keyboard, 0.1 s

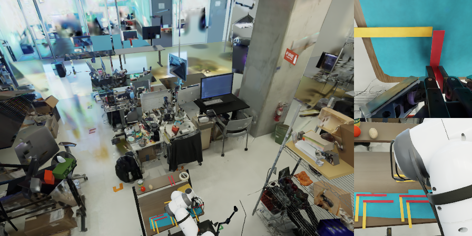R 223 2012 1201, 32 94 11, -33 1 94, 11. Camera 2040, 0 57 82, 100 0 0

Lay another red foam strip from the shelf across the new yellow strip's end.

> f2 s2 x11
